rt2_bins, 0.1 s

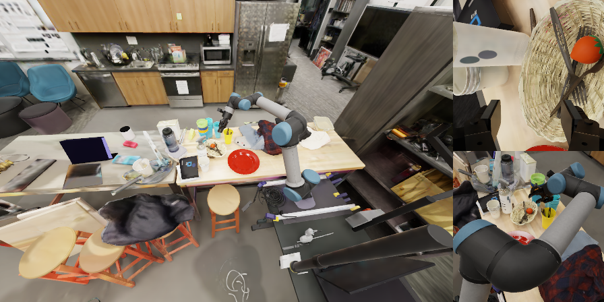R 558 -463 201, 49 45 -75, -40 -65 -65, 48. Camera 662 436 980, -11 -65 -75, -99 16 0

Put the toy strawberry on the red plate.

0 128 128 127 126 127 130 110
